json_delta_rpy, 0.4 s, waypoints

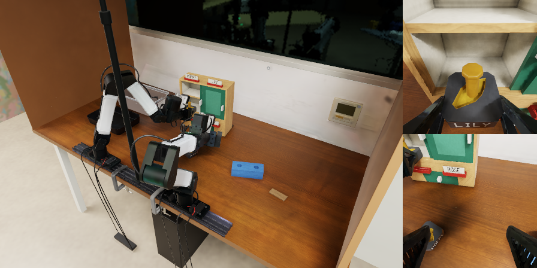R 280 -176 163, 84 23 -50, 26 -96 1, 92. L 454 72 130, 95 11 -29, 12 -99 1, 60. Camera -598 -742 901, 67 47 -57, 57 -82 -1

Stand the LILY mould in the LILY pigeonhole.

{"right": {"position": {"x": 0.0, "y": -0.1, "z": 0.0}, "rotation": {"roll": 0.1, "pitch": 0.0, "yaw": 0.0}}, "left": {"position": {"x": 31.1, "y": 3.9, "z": 1.3}, "rotation": {"roll": -0.1, "pitch": -0.1, "yaw": -0.1}, "grip": 0.21}}
